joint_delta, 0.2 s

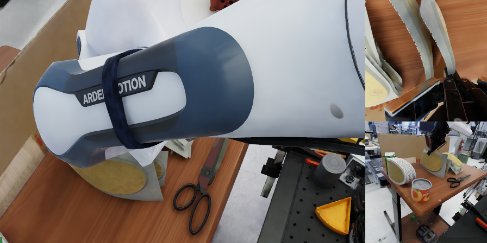R joints 56 35 -49 -119 61 148 -32, 635 94 100, 28 13 -95, 5 99 15, 5. Camera 363 353 670, 23 -54 -81, -92 -40 0

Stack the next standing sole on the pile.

R533412444481447455528495
